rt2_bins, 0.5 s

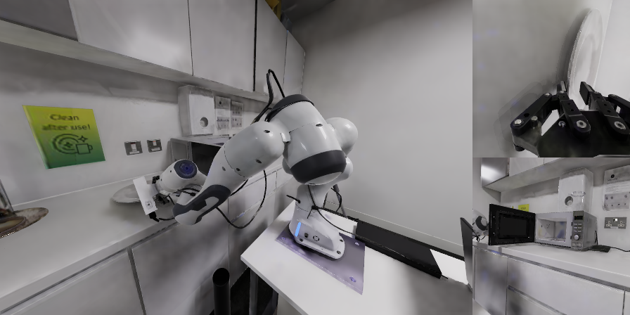R 539 476 29, 83 10 -55, 55 6 84, 31. Camera -139 627 353, 67 -70 -24, -72 -69 0

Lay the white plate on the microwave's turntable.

0 128 128 128 128 127 128 168
